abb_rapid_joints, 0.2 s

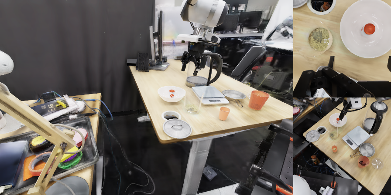R joints 42 53 -70 -108 71 106 50, 604 -107 160, 7 28 -96, 97 -26 -1, 88. Camera 216 540 411, 65 -59 -48, -67 -74 -1
MoveAbsJ [42.3,53.0,-69.6,-107.7,70.5,105.9,49.9], vmax, fine, tool0;
g_MoveTo 88.4;

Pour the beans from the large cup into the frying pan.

MoveAbsJ [37.5,50.8,-69.0,-109.7,70.0,101.3,37.9], vmax, fine, tool0;
g_MoveTo 88.6;
